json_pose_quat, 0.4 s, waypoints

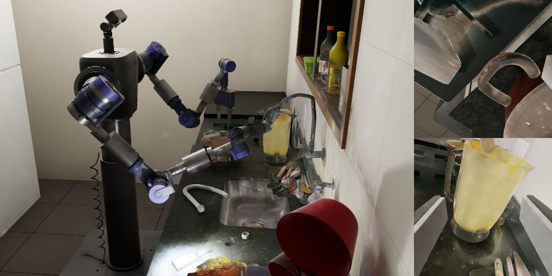R 606 53 228, 34 92 -22, 91 -26 31, 52. L 417 471 138, 2 1 -100, 67 -74 0, 90. Camera 557 -1774 842, -10 93 -34, 99 10 0
{"right": {"position": [0.606, 0.053, 0.228], "rotation": [0.271, -0.560, -0.544, -0.563], "gripper": 0.052}, "left": {"position": [0.417, 0.471, 0.138], "rotation": [0.003, -0.933, -0.359, -0.012], "gripper": 0.090}}

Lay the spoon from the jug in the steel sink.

{"right": {"position": [0.625, 0.125, 0.262], "rotation": [0.295, -0.436, -0.587, -0.615], "gripper": 0.051}, "left": {"position": [0.418, 0.468, 0.138]}}
